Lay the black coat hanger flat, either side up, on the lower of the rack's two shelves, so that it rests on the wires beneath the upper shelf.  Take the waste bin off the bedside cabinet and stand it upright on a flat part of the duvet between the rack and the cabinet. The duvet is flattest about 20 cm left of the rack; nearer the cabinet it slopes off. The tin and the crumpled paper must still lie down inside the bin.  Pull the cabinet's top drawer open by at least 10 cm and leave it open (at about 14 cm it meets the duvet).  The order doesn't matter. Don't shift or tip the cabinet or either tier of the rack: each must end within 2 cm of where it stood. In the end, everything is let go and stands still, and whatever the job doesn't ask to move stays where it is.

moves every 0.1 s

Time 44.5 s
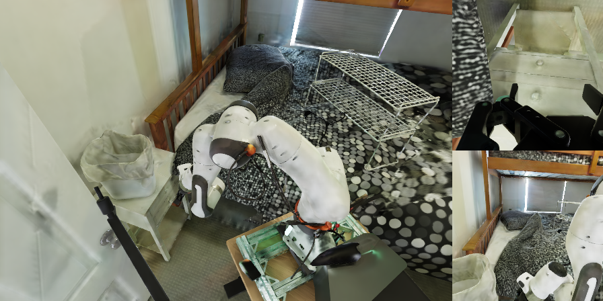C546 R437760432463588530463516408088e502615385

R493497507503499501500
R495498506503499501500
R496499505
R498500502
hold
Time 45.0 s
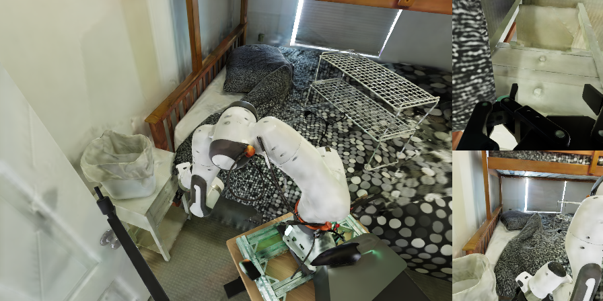C546 R435759434462587531464517408088e502615384

hold
hold
hold
hold
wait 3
R490506507500500502485
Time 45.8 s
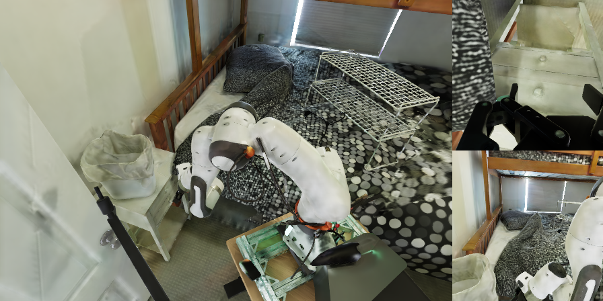C546 R435759434462587532464518408087e501617384

R480513513501499504485
R471520520501499506465
R465527524502499507474
R464529524501498507478
R464529520501498507478
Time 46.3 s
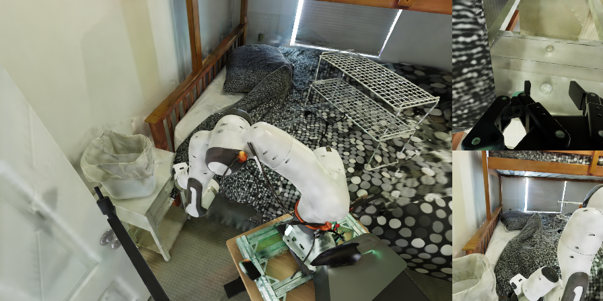C546 R428764440458584535463519409057e499624387

R464528517501498507487
R466525513501498506500
R467522510500498506500
R475516506499498505500
R483510504499499504500
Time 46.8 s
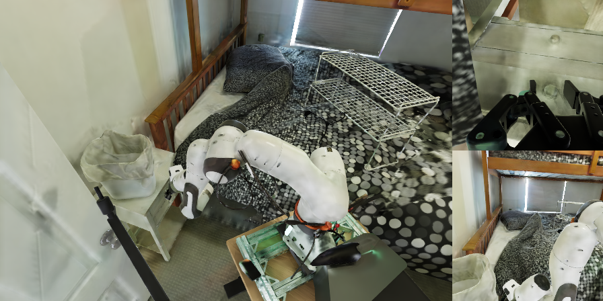C546 R417772445453580536464520409044e496638389

R490506503498499503460
R494503501498499502460
R495501500498499502460
R496501499498500502467
R497500500498500501476
